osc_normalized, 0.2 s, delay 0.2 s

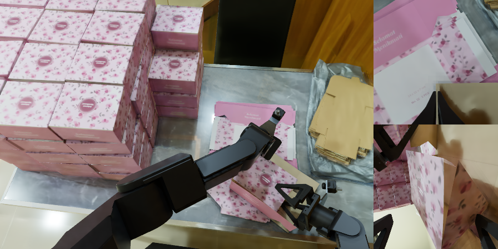R 326 -198 84, 49 77 -40, -22 -34 -91, 98. L 494 -147 70, 41 -26 -87, -54 -84 1, 2. Camera 132 -3 834, 46 12 -88, 14 -99 -6

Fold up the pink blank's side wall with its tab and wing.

[-0.005, -0.179, -0.007, -0.007, -0.003, -0.006, -1.00, 0.000, 0.000, 0.000, 0.000, 0.000, 0.000, 1.00]
